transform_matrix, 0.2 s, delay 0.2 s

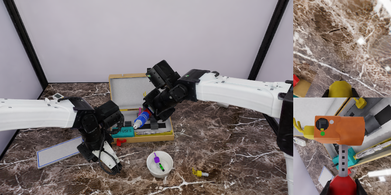R 348 -4 158, 41 43 -80, -48 -65 -59, 30. L 230 168 59, 14 1 -99, -71 70 -10, 30. Camera -169 -1 663, 76 0 -65, 0 -100 -1
right matrix: 0.774 -0.482 0.410 0.348 -0.630 -0.647 0.429 -0.004 0.058 -0.591 -0.805 0.158; gripper: 0.030
left matrix: -0.689 -0.711 0.141 0.230 -0.717 0.697 0.009 0.168 -0.105 -0.095 -0.990 0.059; gripper: 0.030

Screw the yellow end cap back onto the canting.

right matrix: 0.770 -0.493 0.404 0.354 -0.635 -0.649 0.418 0.003 0.056 -0.579 -0.814 0.153; gripper: 0.017
left matrix: -0.346 -0.888 0.304 0.221 -0.936 0.350 -0.042 0.159 -0.069 -0.299 -0.952 0.092; gripper: 0.018
